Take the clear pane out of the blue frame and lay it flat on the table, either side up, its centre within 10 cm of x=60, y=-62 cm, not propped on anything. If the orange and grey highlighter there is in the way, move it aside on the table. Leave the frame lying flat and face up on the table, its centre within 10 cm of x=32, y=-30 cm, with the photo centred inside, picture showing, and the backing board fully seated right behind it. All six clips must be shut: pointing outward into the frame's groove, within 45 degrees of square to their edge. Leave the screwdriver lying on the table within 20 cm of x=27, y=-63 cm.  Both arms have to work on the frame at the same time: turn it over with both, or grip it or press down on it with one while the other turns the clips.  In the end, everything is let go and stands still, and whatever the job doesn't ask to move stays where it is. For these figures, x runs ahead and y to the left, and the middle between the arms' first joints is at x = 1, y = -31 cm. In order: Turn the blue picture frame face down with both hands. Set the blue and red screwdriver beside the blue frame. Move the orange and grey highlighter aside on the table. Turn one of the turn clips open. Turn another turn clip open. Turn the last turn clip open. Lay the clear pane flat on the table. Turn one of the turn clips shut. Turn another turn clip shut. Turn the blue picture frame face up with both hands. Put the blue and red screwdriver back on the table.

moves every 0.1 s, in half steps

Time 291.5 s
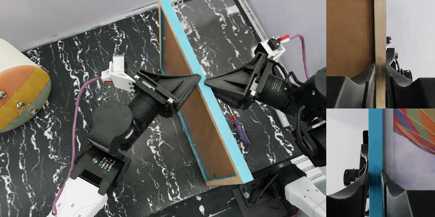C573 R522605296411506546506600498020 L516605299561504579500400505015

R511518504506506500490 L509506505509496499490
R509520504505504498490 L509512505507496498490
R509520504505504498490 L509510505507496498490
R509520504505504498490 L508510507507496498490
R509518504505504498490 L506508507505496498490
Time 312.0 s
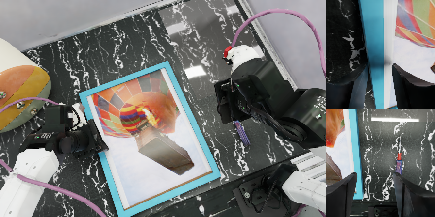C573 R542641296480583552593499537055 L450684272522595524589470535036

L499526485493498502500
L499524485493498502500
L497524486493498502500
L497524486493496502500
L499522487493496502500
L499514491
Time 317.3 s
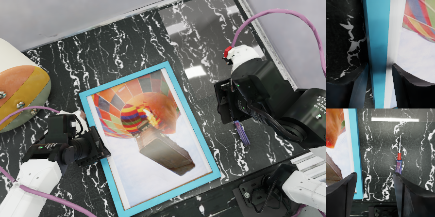C573 R542641296480583552593499537055 L452686267521594525588470537036

L499504485494502500500
L499502487
L499502487
L499502487
L499504487
L499504487
L499502487
L499502487
L498502489493502502500
L499502491493502502500
L500498489491502501500
L500494487491502501500
L499488485489502500500
L497480490493502502500
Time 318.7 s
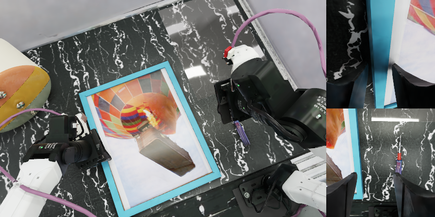C573 R542641296480583552593499537055 L452686263522596519588472539036

L497468497495502502500
L496456505
L496440511504502501500
L494426515506502502500
L486404525512504507504
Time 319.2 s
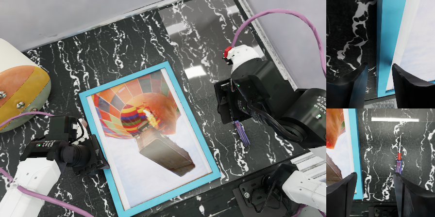C573 R542641296480583552593499537055 L452682257521598507588478542036

L477388532519506511500
L459382530525508518507
L442384519530510524505
L427396496527510529509
L411406480526508533506
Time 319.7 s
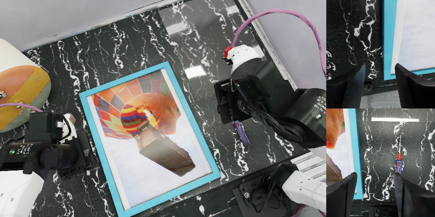C573 R542641296480583552593499537055 L446666256511599513592485536047

L404412471525506535509
L402414470526508538506
L410414477530502533510
L416416484532494529506
L439436498529494519500
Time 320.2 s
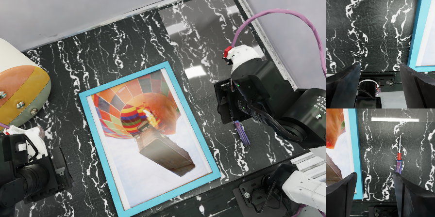C573 R542641296480583552593499537055 L432654246494597522594497535059

L460454515523496513500
L477468528518500509500
L482474532517502506500
L483474534517500506500
L483474534517500506500
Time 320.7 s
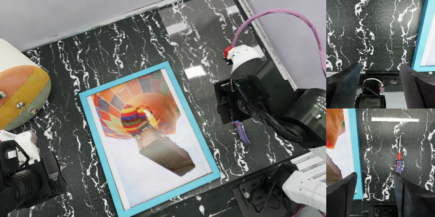C573 R542641296480583552593499537055 L430651244492597524594499535059

L483476534518500504500
L487482529516500504500
L490490520509500504500
L498496512
L500498506
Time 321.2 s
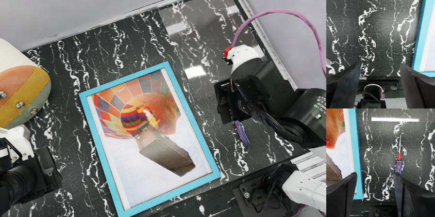C573 R542641296480583552593499537055 L428649248490595530594499535059

hold
hold
hold
L503502497
L503502497
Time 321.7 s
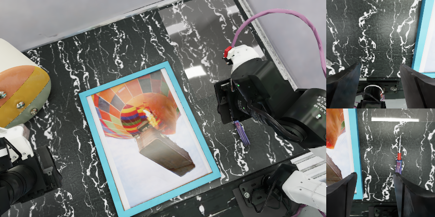C573 R542641296480583552593499537055 L427649248489595531593499535059

hold
hold
hold
hold
hold
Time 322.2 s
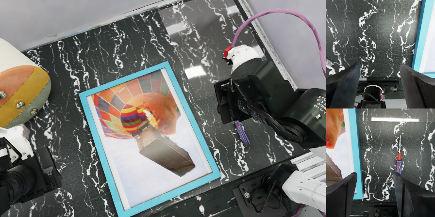C573 R542641296480583552593499537055 L427649248489594531593499536059

hold
hold
hold
hold
hold
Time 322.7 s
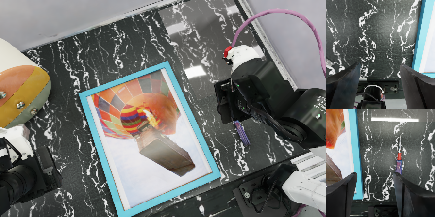C573 R542641296480583552593499537055 L427649248489594531593499536059

done
